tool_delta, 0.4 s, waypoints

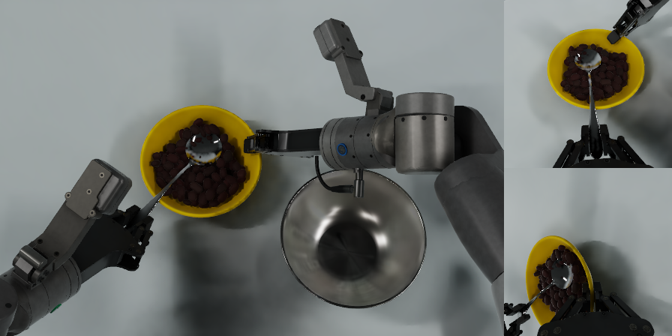R 1 860 389, -67 69 26, 74 64 21, 5. L -133 848 289, 46 64 62, 80 0 -60, 14. Camera 895, 0 92 39, 100 0 0

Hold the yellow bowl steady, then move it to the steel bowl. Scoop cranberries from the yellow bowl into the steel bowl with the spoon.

R497497498500494500495 L501491492492496508486
